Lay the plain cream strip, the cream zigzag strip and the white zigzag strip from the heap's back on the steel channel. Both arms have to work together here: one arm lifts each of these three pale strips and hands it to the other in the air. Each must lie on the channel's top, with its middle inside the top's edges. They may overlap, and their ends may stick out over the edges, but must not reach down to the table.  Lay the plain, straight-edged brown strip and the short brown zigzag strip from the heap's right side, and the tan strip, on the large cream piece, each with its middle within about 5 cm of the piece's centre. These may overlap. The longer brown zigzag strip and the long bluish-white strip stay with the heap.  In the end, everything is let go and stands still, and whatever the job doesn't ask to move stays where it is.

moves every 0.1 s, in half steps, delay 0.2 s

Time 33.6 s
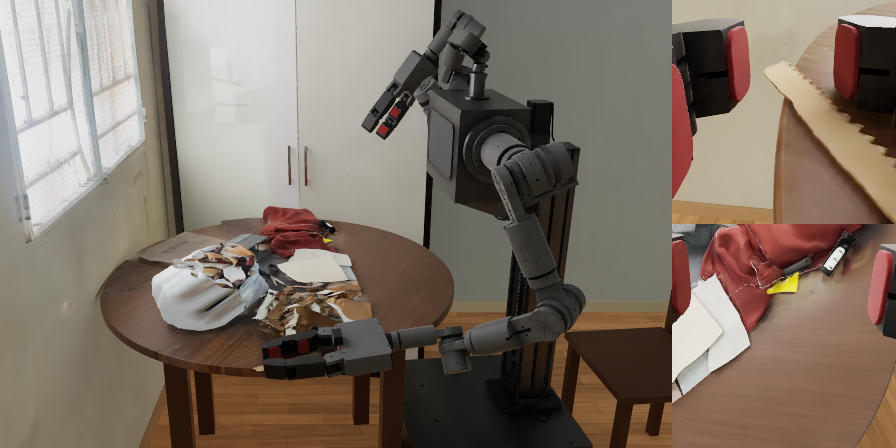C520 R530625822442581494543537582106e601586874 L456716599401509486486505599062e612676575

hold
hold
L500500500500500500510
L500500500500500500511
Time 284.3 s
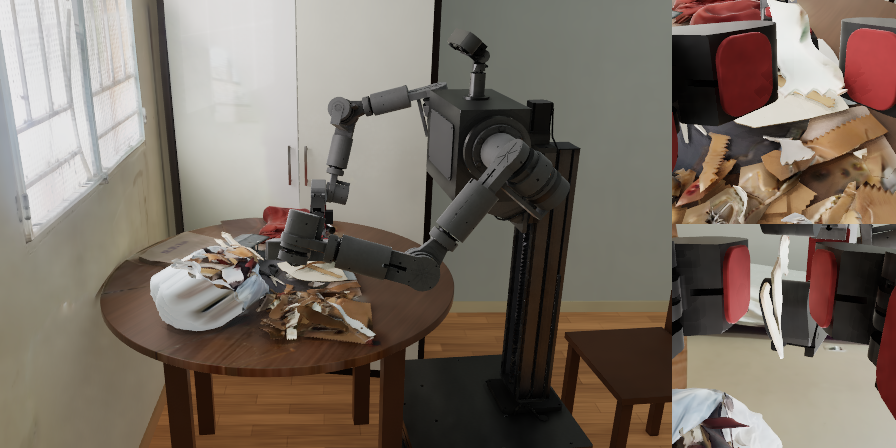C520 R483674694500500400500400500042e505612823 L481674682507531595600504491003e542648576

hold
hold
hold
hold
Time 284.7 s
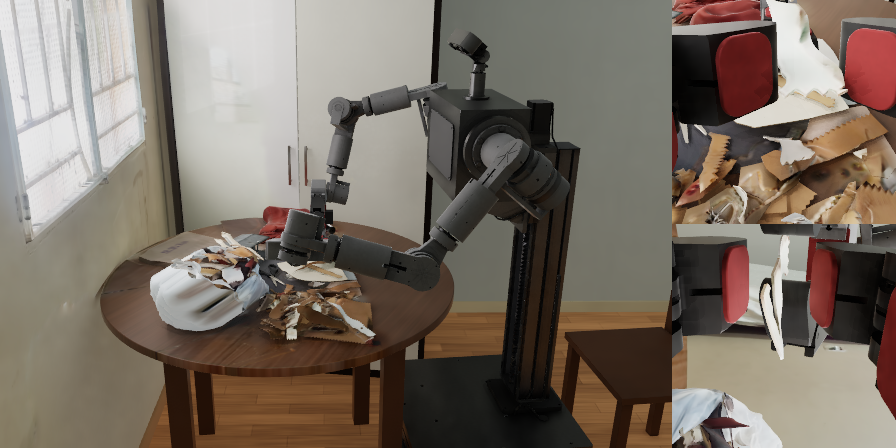C520 R483674694500500400500400500046e505612823 L481674682507531595600504491003e542648576

hold
hold
hold
R500500500500500500505
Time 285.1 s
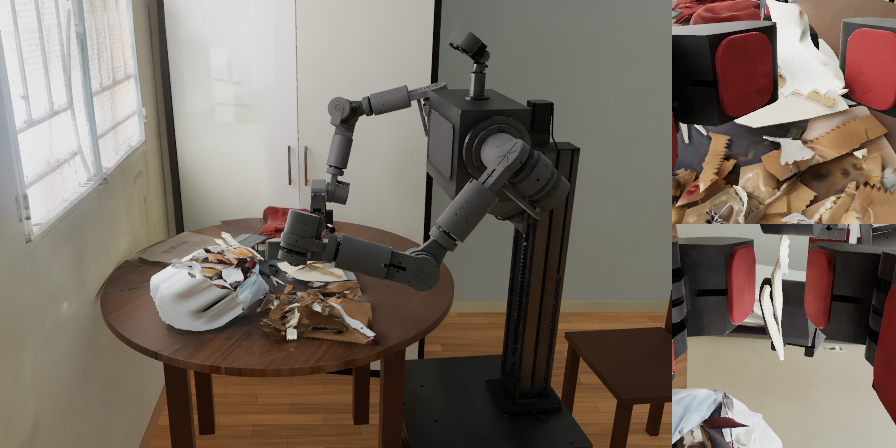C520 R483674694500500400500400500038e505612823 L481674682507531595600504491003e542648576

R499500506500500500540
R501498512500500500535
R502498520500500500534
R501500526500500500524
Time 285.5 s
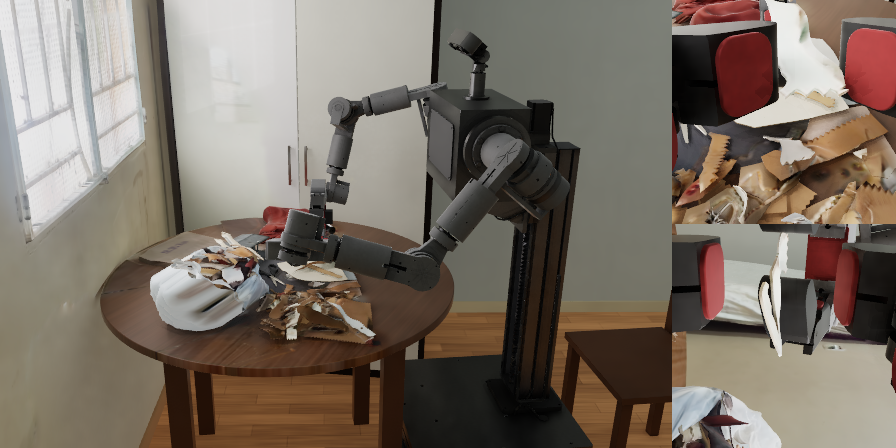C520 R482674695500500400500400500078e505612823 L481674682507531595600504491003e542648576

R503500528500500500506
R502500516
R503500514
R506500521
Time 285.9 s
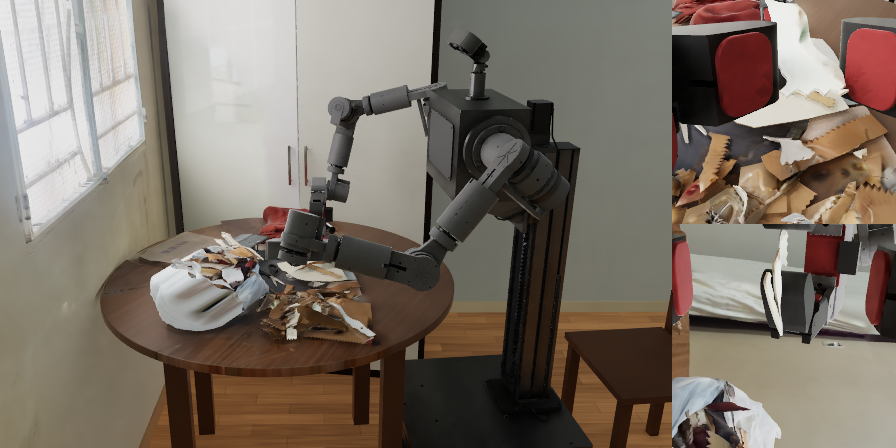C520 R482674700499500400500400500106e506612826 L481674682507531595600504491003e542648576

R506500523
R504498519
R504498517
R504500517
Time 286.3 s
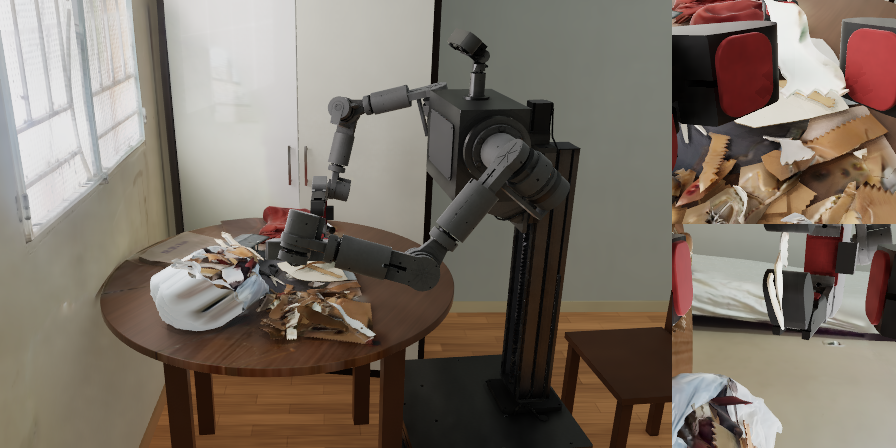C520 R483674704499500400500400500106e507611828 L481674682507531595600504491003e542648576

R503500508
R503500506
R505500511
R505498511
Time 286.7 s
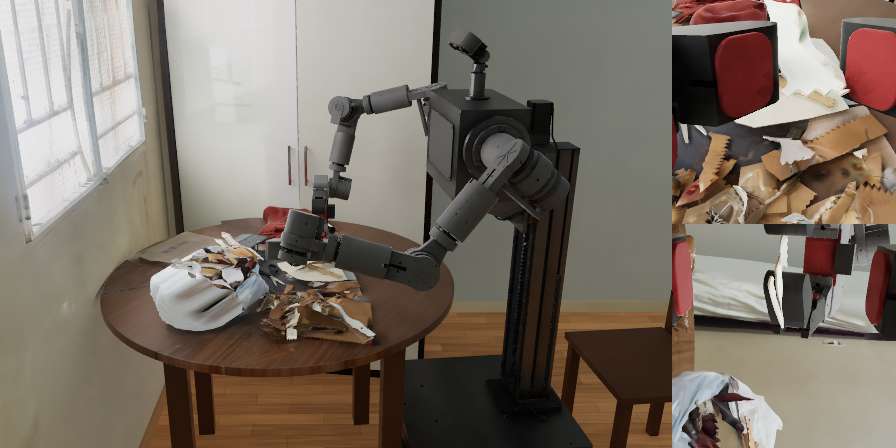C520 R484674706499500400500400500106e507611830 L481674682507531595600504491003e542648576

R505498509
R503500508
R503500508
R503498506
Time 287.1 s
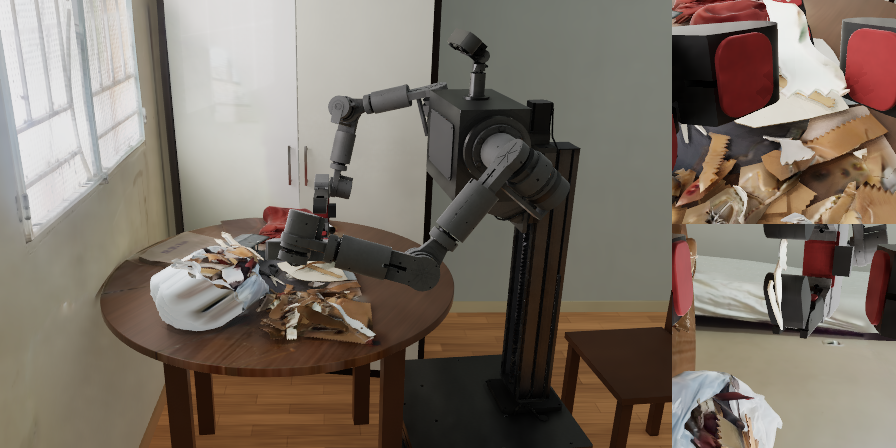C520 R485674709499500400500400500106e508610831 L481674682507531595600504491003e542648576

R503500506
R503500506
R504500504
R502498504
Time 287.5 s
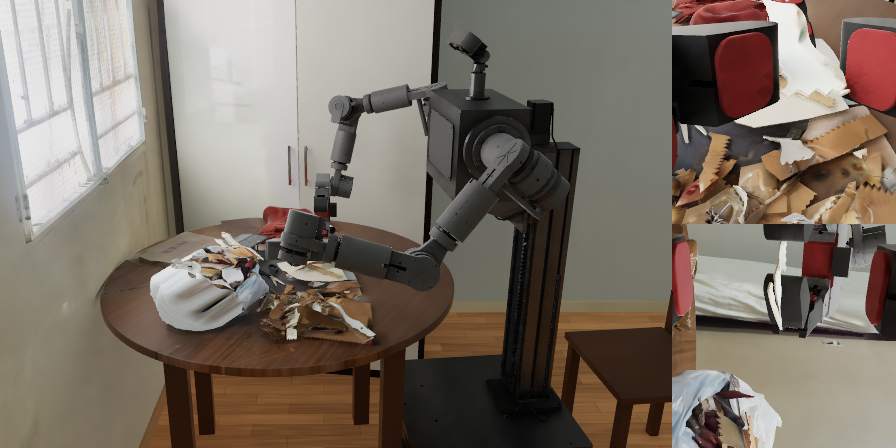C520 R485674710499500400500400500106e508610832 L481674682507531595600504491003e542648576

R502500504
R504500504
R504500504
R502500504
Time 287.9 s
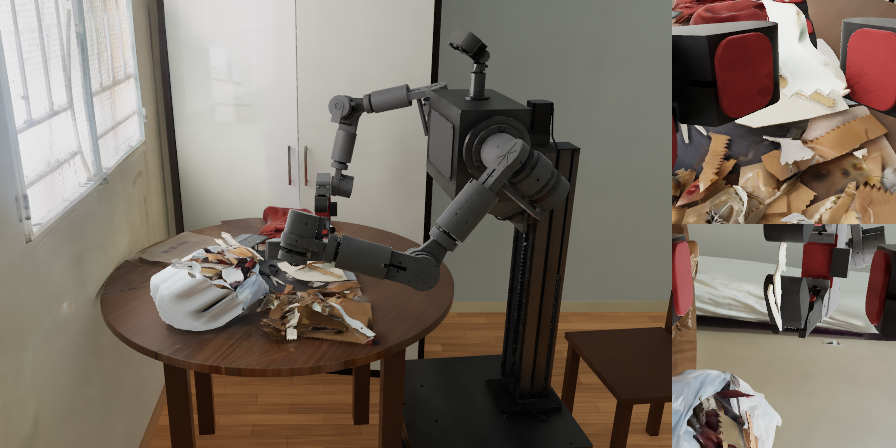C520 R486674711499500400500400500106e508610832 L481674682507531595600504491003e542648576

R502500504
R502498504
R502498504
R504500504
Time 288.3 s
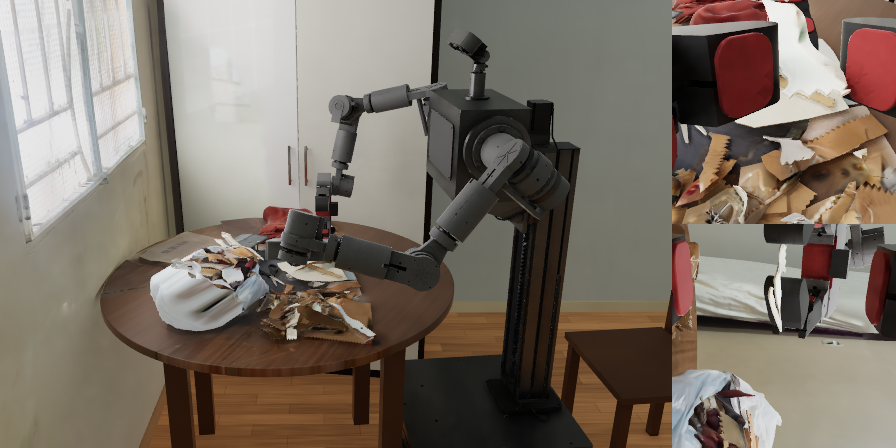C520 R486674712499500400500400500106e508610833 L481674682507531595600504491003e542648576

R504500502
hold
hold
hold
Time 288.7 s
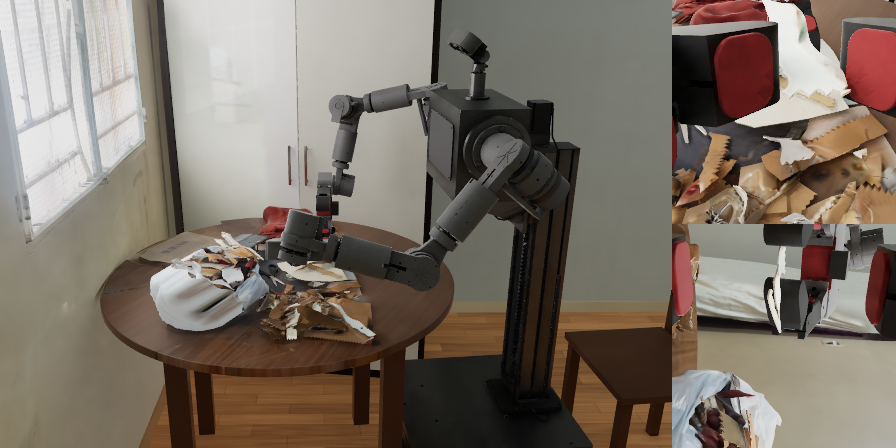C520 R487674712499500400500400500106e508609833 L481674682507531595600504491003e542648576

hold
R496500500500500496500e500500498
R488504499502504484500e498496498
R478508496503510470500e498488500
R470512495505514456500e498482502
R466516494504518444500e500478502
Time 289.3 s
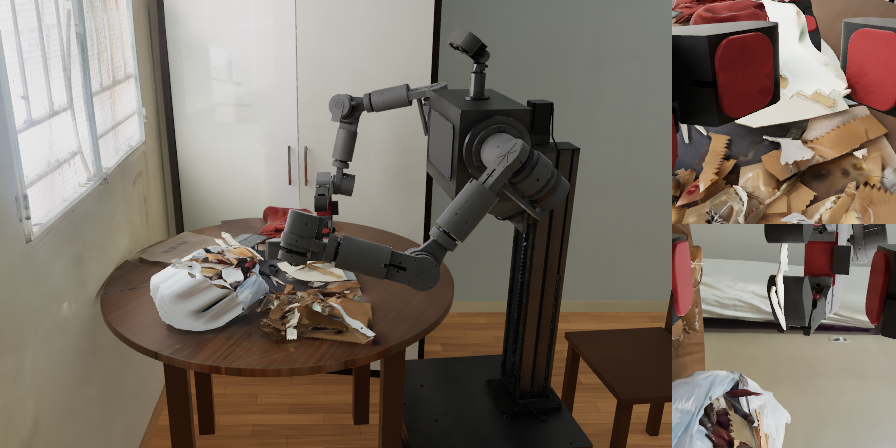C520 R486674712498501400492400499106e508608833 L481674682507531595600504491003e542648576

R466524498505522436500e500474502
R470534503505524430500e500470502
R477540508506524426500e500468500
R489546511504526426500e500468500
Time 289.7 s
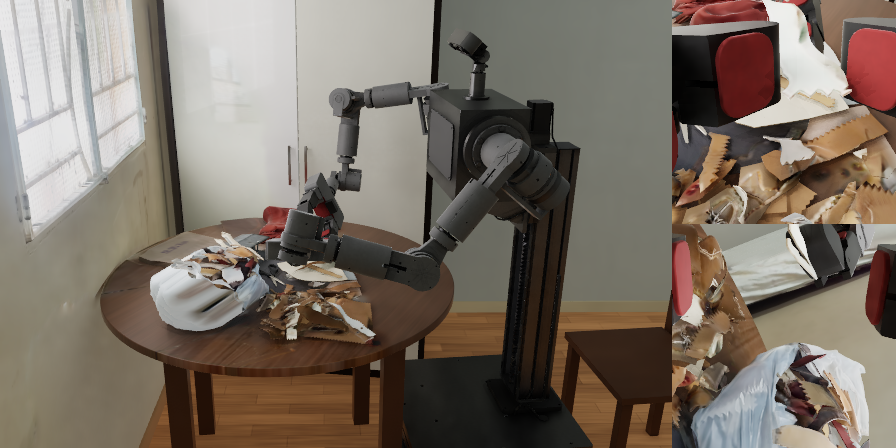C520 R479679711486508401449414500106e508604834 L481674682507531595600504491003e542648576

R501550514504526428500e502472502
R512550517503524430500e502472502
R518546520505522438500e502472502
R520540518503518450500e502478502
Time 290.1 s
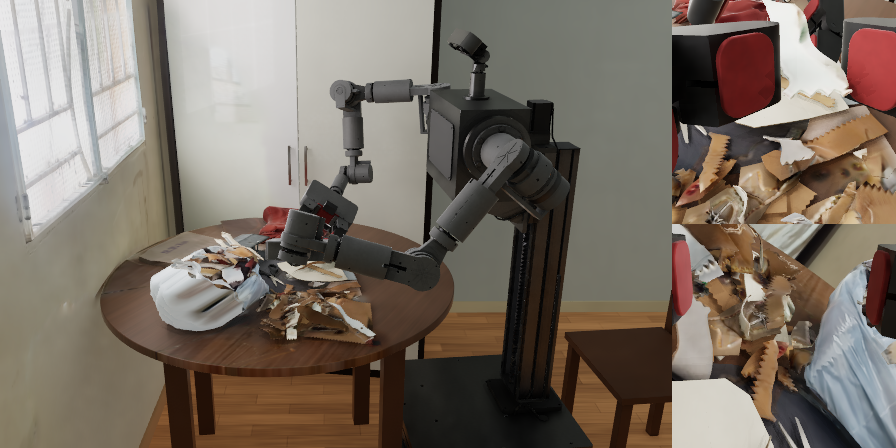C520 R478689714477522405412453511106e508597834 L481674682507531595600504491003e542648576

R519530514502514462500e502486500
R513518509502508478500e502490500
R504506502501504492500e500496500
hold
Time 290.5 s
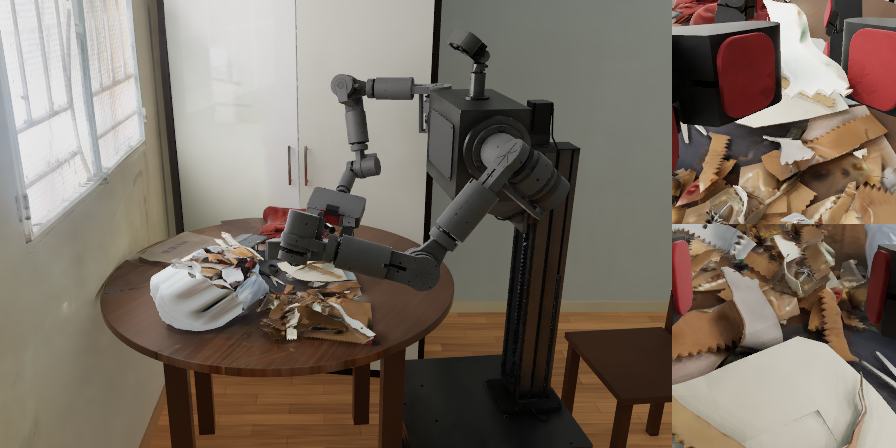C520 R482696717475533409403485521106e509593834 L481674682507531595600504491003e542648576

hold
hold
hold
L493502505498498500500e500500502
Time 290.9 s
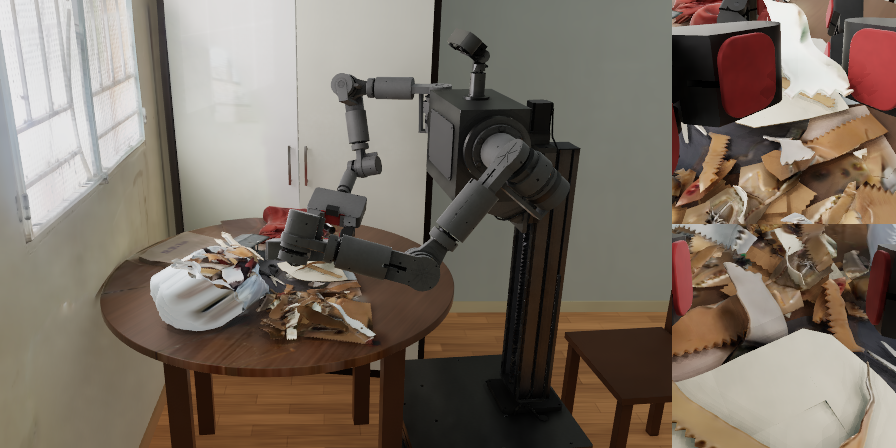C520 R482697717474534409403487522106e509593834 L481674682507531595600504491003e541648577

L482508522492496499500e489492509
L464510540482494496500e476480518
L446506555476490495500e465466526
L430496569476484501500e461460530
L421482580475482505500e460456534
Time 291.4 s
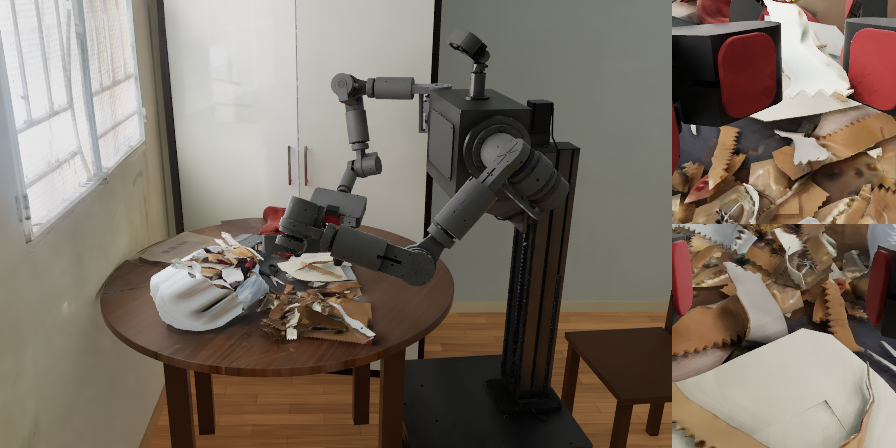C520 R482697717474534409403487522106e509593834 L474677690503542591600500496003e537644580

L419462586479480510500e457446542
L422440594484480514500e461446542
L435424598490482517500e465444543
L452414595496486520500e472448539
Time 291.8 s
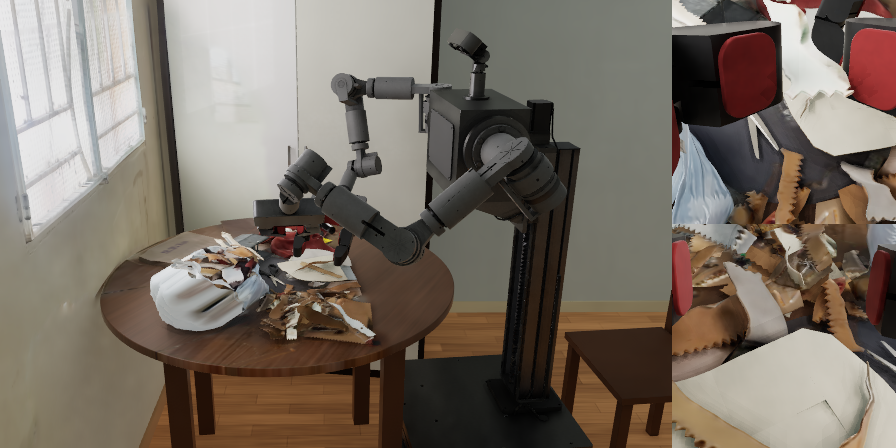C520 R482697717474534409403487522106e509593834 L460671705490554584599505509003e530636587

L469418585498490518500e478456534
L485432567501492514500e485464527
L496458542501496508500e493480513
L498484516e497492506
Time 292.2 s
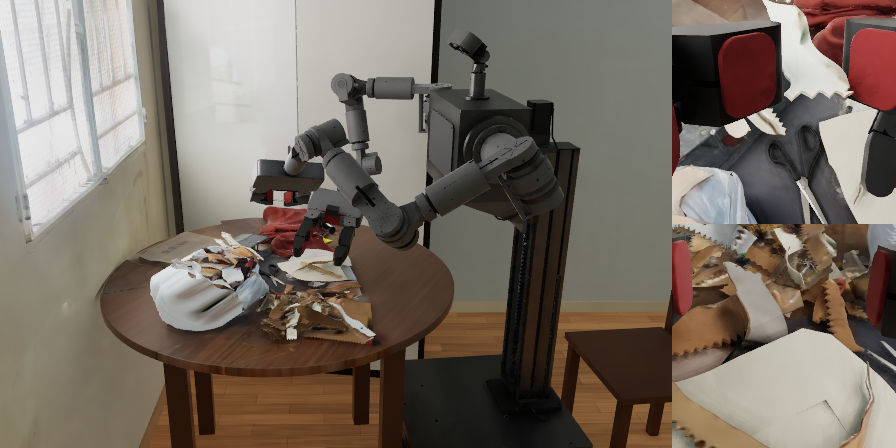C520 R482697717474534409403487522106e509593834 L451654725475554580597518519003e524626595

hold
hold
hold
hold
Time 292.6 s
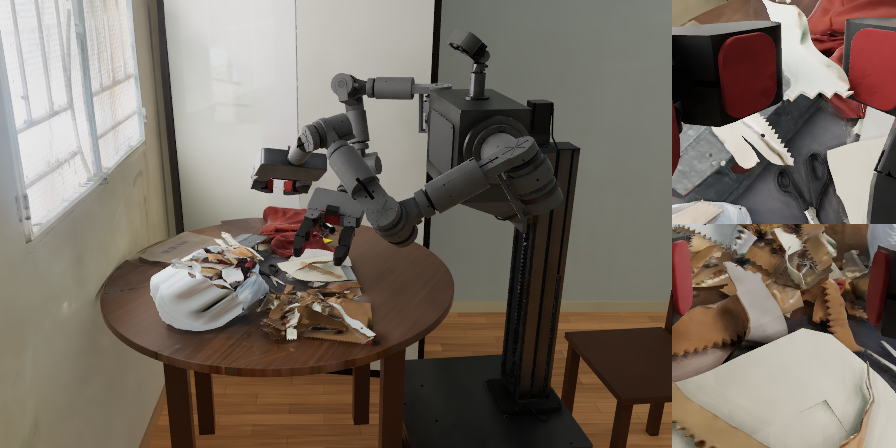C520 R482697717474534409403487522106e509593834 L450649729472552581596520520003e524624597

L494506499e502504500
L480522498500492496500e501508506
L462540496499482494500e503514510
L446556494497476492500e504518521
L437566491497472490500e505522527
L431574491499468490500e509526529
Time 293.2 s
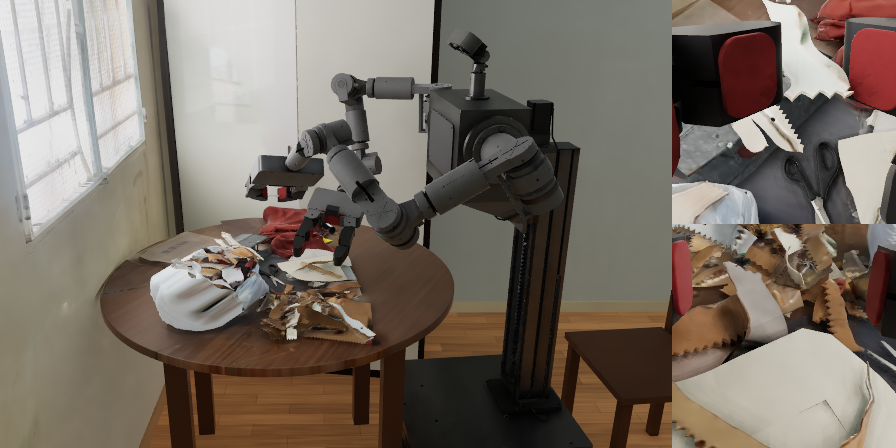C520 R482697717474534409403487522106e509593834 L444656728467555577594517528003e524626598

L428576492499466492500e511528531
L432572493500466496500e512530535
L440564500502468498500e514532536
L449556507504470500500e516528540
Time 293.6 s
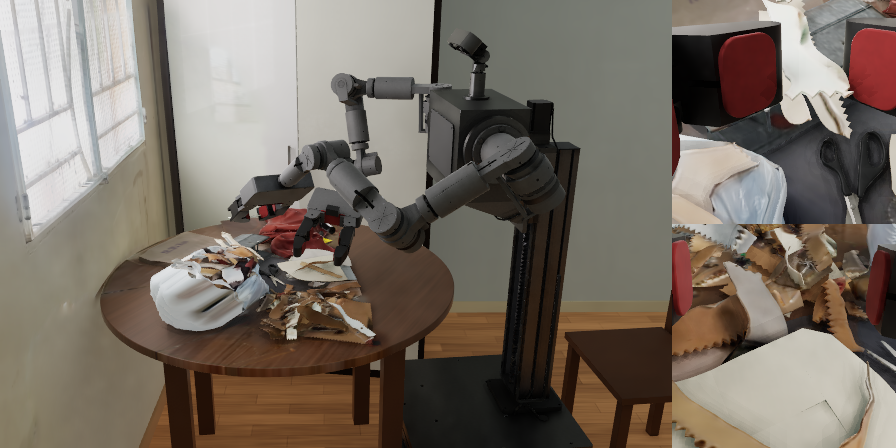C520 R482697717474534409403487522106e509593834 L427674725451558565584510554003e526632606

L458542514506474503500e516528538
L470532521506480505500e518524538
L481522530508484505500e518522536
L490514535510486505500e517520532
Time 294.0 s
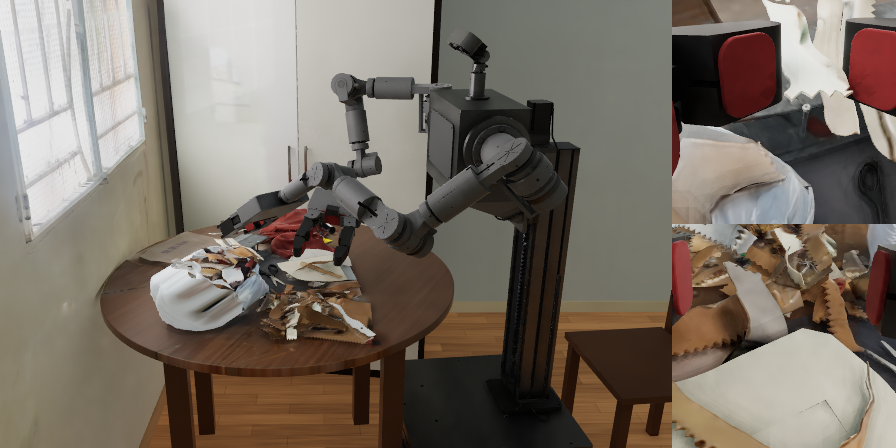C520 R482697717474534409403487522106e509593834 L418684728439555557571508570003e530637613

L496508536507490507500e515516528
L502502534505494507500e514512524
L505500527506498505500e510510517
L502500516e505506509
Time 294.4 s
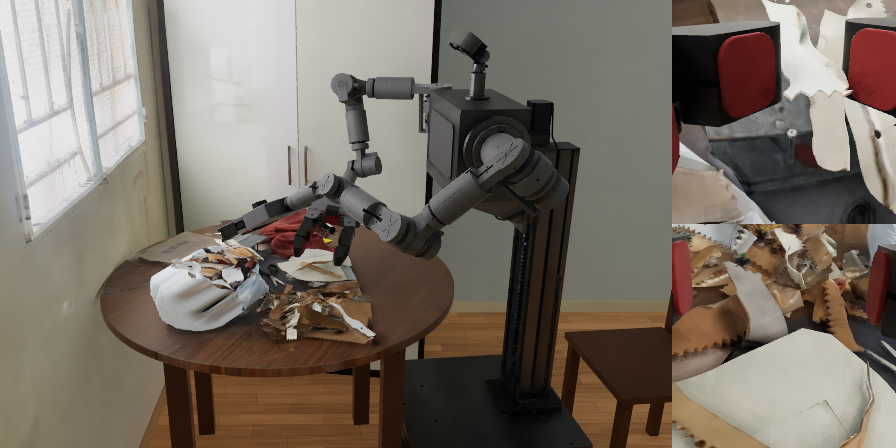C520 R482697717474534409403487522106e509593834 L417686734433550554565506575003e532641619

L501500506e502500504
hold
hold
hold
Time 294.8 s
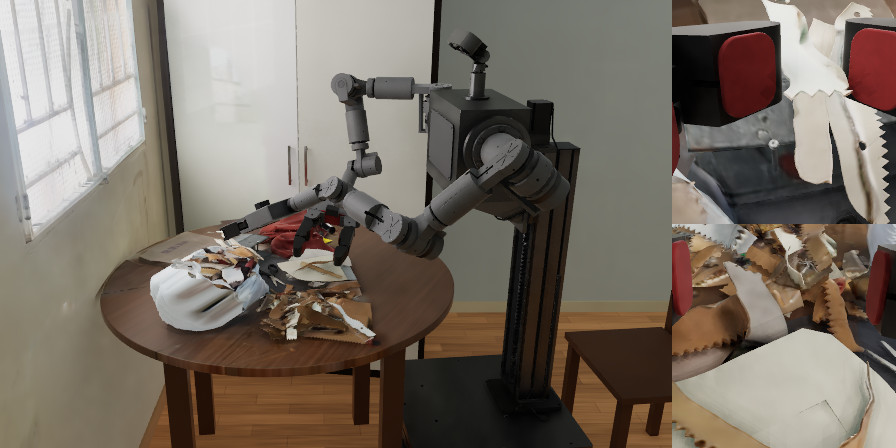C520 R482697717474534409403487522106e509593834 L417687737432548555565506576003e534642621

hold
L500512500
L500524500
L500528500
L500526500e520522516
L500526502e524524519
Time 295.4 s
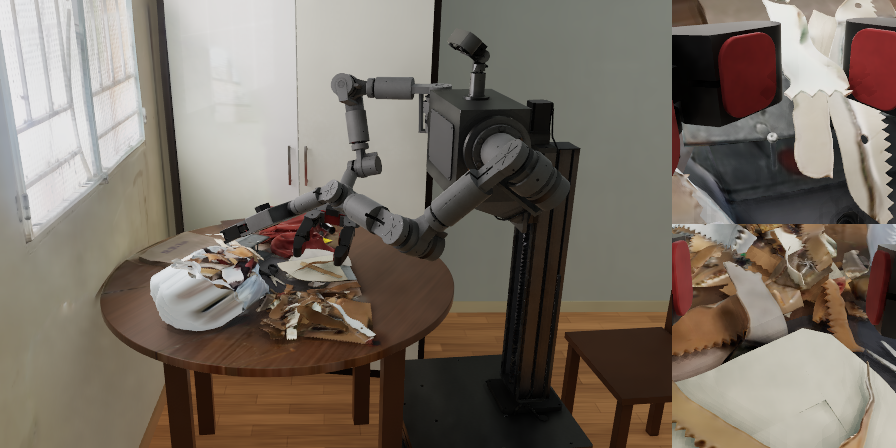C520 R482697717474534409403487522106e509593834 L417690737432548555565506576003e535643621

L502528502
L500522500
L500516500
L500512500
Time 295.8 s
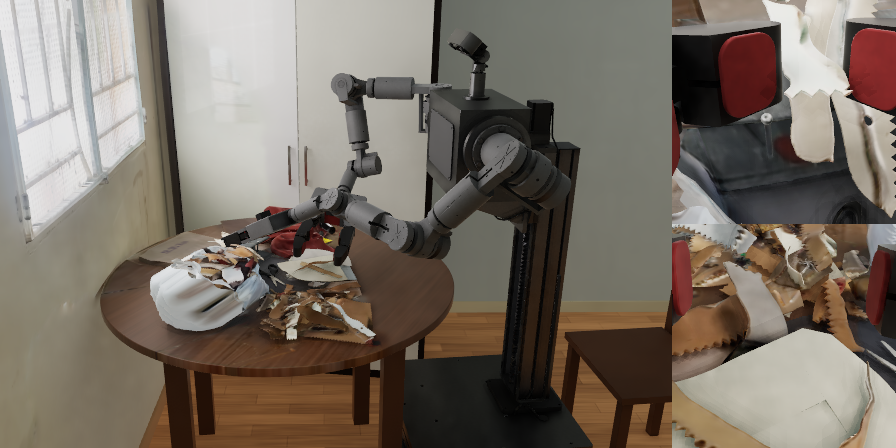C520 R482697717474534409403487522106e509593834 L418695737432548555565506575003e538647624

L500508500
L502504500502498498540
L502502500502498498540
L500502500500500500524
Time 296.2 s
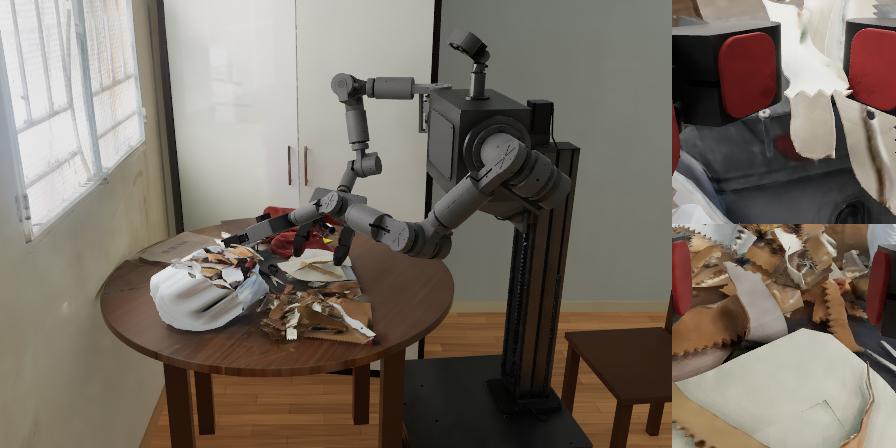C520 R482697717474534409403487522106e509593834 L418696738432547556566506575021e538648624

L500500500500500500526
hold
L500500500500500500507
L500502500500500500511
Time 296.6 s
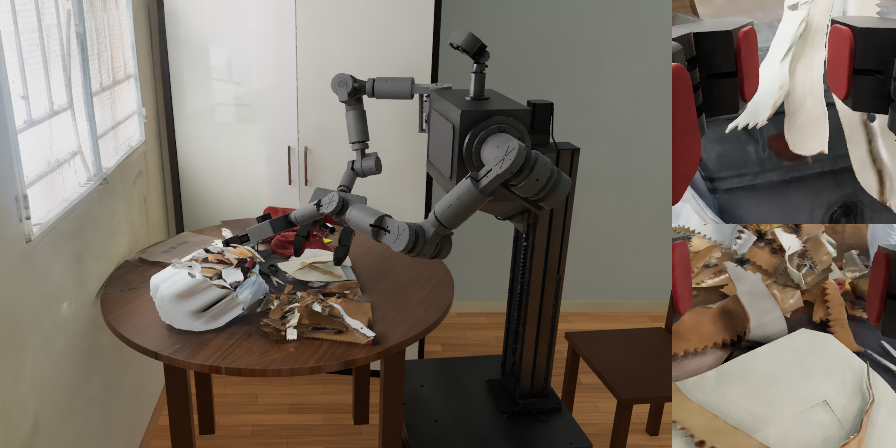C520 R482697717474534409403487522106e509593834 L418697739432547556565505575050e539648624

hold
hold
hold
L500500500500500500507
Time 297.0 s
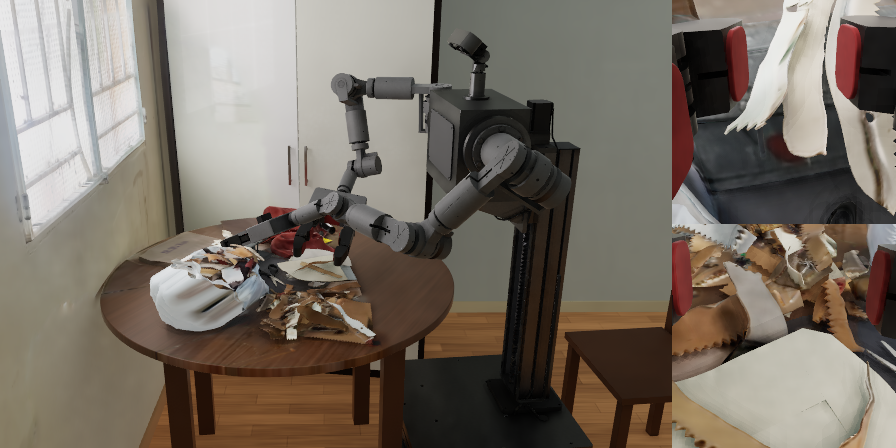C520 R482697717474534409403487522106e509593834 L418697739432547556566505575057e539648624

L500500500500500500509
L500500500500500500508
hold
hold
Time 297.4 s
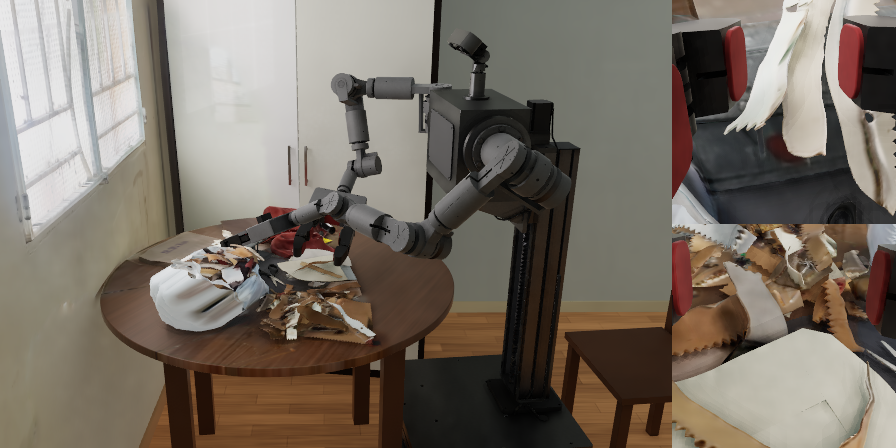C520 R482697717474534409403487522106e509593834 L418696739432547556566505575065e539648624

hold
L500500500500500500508
L500500500500500500512
L500500500500500500506
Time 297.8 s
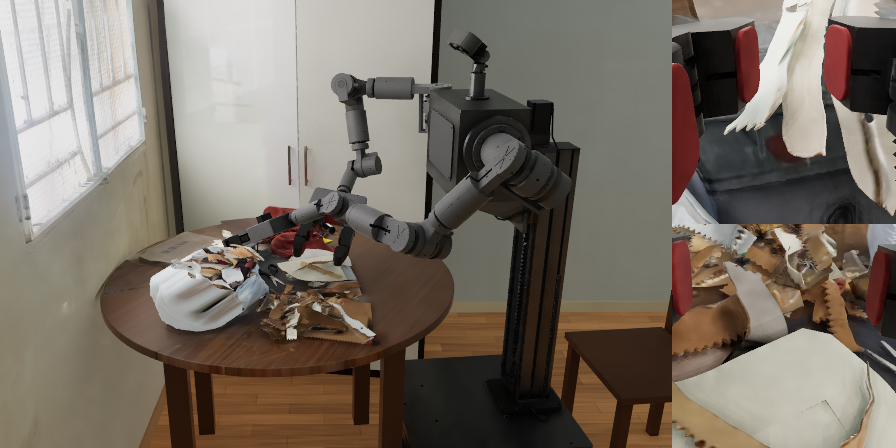C520 R482697717474534409403487522106e509593834 L418696739432547556566505575060e539648624

hold
hold
hold
L500500500498500500509
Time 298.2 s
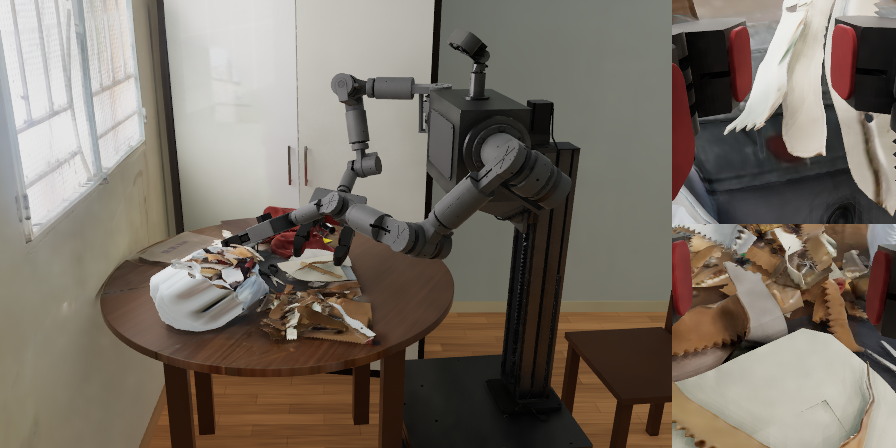C520 R482697717474534409403487522106e509593834 L418696739432547556566505575052e539648624

L500500500500500500511
hold
hold
hold
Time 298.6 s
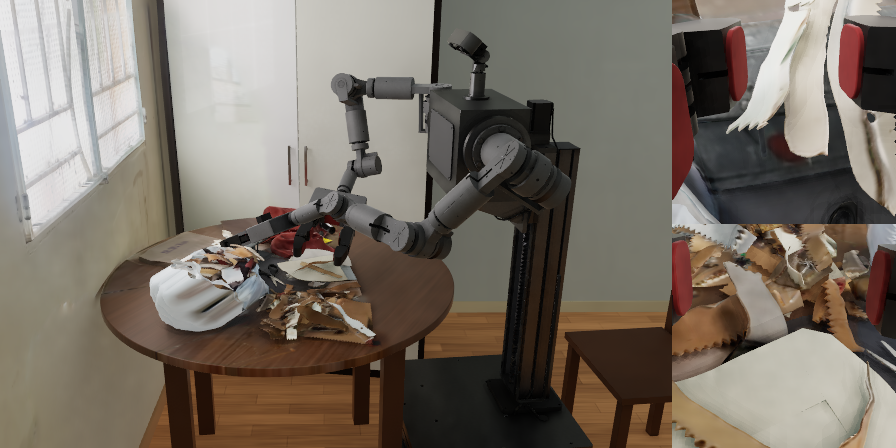C520 R482697717474534409403487522106e509593834 L418697738432547556565505576063e539648624

L500500502500500500507
L500500500500500500511
L500498500500500500507
hold
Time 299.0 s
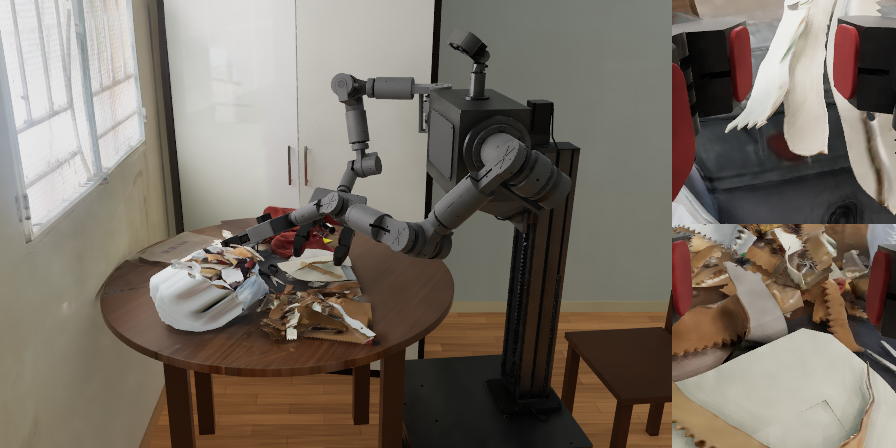C520 R482697717474534409403487522106e509593834 L418697739432547556565505576061e539648624

hold
hold
L500500500500500500509
L500500500500500500510
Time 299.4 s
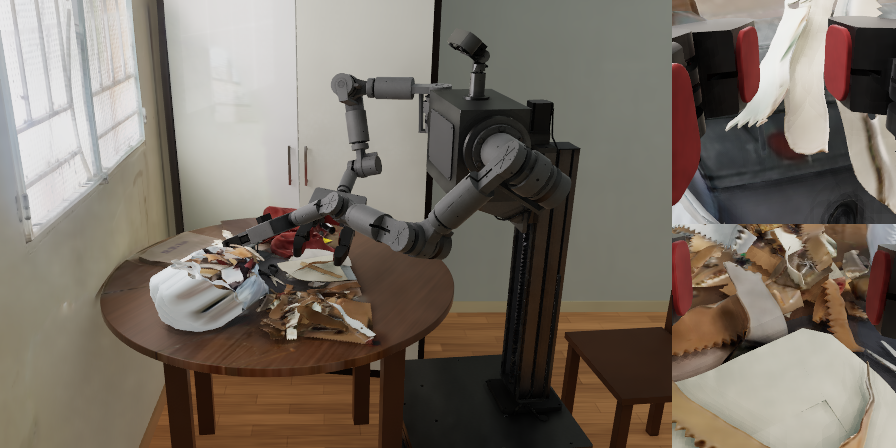C520 R482697717474534409403487522106e509593834 L418697738432547556565505576052e539648624

hold
hold
hold
L500502500500500500507
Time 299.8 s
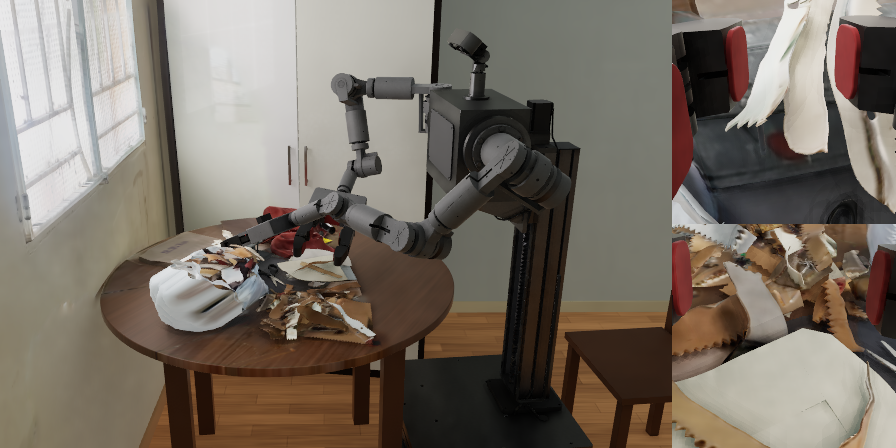C520 R482697717474534409403487522106e509593834 L418697738432547556565505576056e539648624

L500500500500500500510
L500500500500500500508
hold
L500494500500500500517
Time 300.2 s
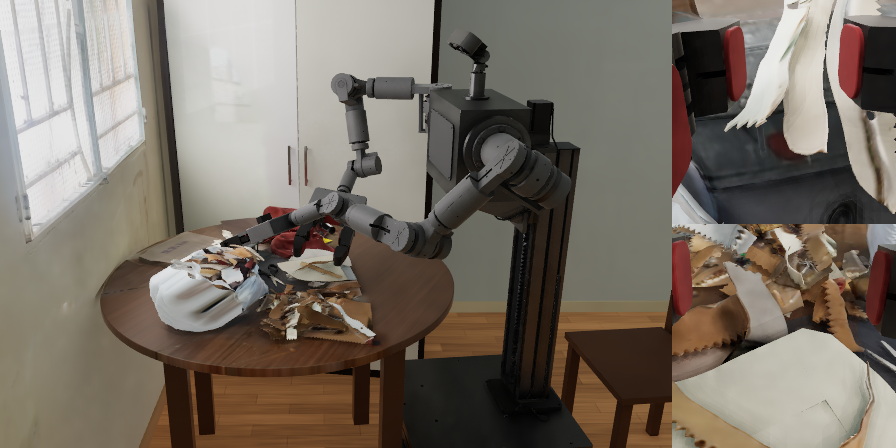C520 R482697717474534409403487522106e509593834 L418697739432547556565505576064e539648624

L500488500500500500521
L504474498500500500519
L507464495500500500522
L511450493500500500517
